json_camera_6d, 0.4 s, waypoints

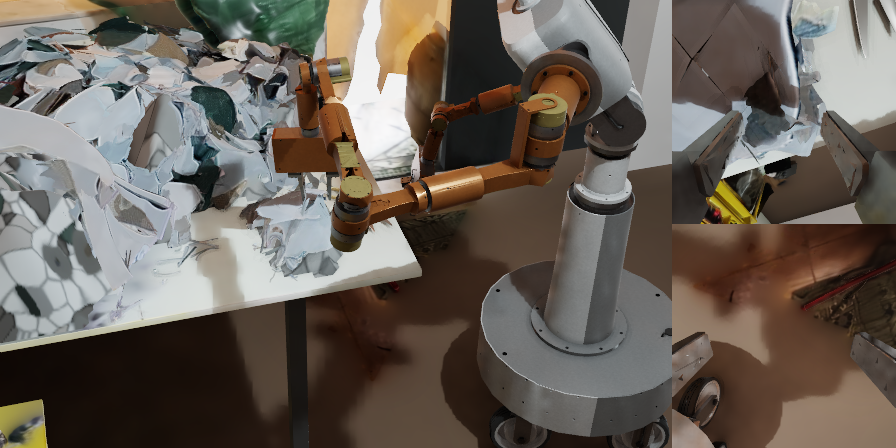R 226 -64 3304, -22 77 60, 3 -61 79, 84. L -41 -64 2366, 7 81 58, 99 -1 -11, 45. Base. Camera 1528, 0 -79 -61
{"right": {"position": [0.226, -0.064, 3.304], "rotation": [-0.975, -0.191, -0.112, 0.028, -0.608, 0.794], "gripper": 0.084}, "left": {"position": [-0.041, -0.064, 2.366], "rotation": [0.078, -0.587, 0.806, 0.994, -0.013, -0.106], "gripper": 0.045}, "base": [0.000, 0.000, 0.000]}

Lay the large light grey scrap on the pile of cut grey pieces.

{"right": {"position": [0.226, -0.064, 3.304], "rotation": [-0.975, -0.191, -0.113, 0.027, -0.608, 0.794], "gripper": 0.084}, "left": {"position": [-0.047, -0.089, 2.340], "rotation": [0.069, -0.585, 0.808, 0.995, -0.022, -0.101], "gripper": 0.044}, "base": [0.000, 0.000, -0.001]}
